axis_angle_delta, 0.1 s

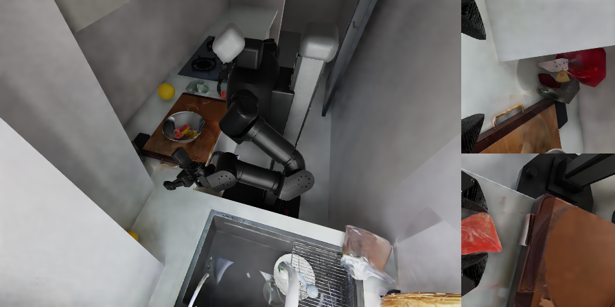R 272 -442 219, -14 51 -85, 96 27 0, 55. L 273 347 355, 79 -20 -58, -26 -97 -2, 92. Camera -134 786 1182, 18 -60 -78, -96 -28 0

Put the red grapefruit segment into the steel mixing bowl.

right position: 0.0 0.0 0.3; rotation: -0.46 -0.86 0.22 0.1; gripper: 5.3
